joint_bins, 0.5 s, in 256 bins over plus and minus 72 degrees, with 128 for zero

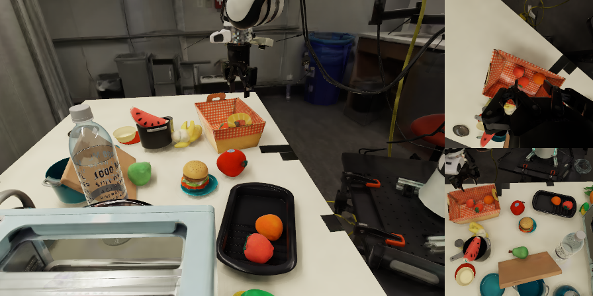R joints -21 22 -5 -108 0 130 -81, 563 -282 161, -2 -3 -100, -82 57 0, 68. Camera 398 568 439, 23 -84 -50, -97 -25 -2

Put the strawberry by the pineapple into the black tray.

127 133 128 130 128 132 127 196
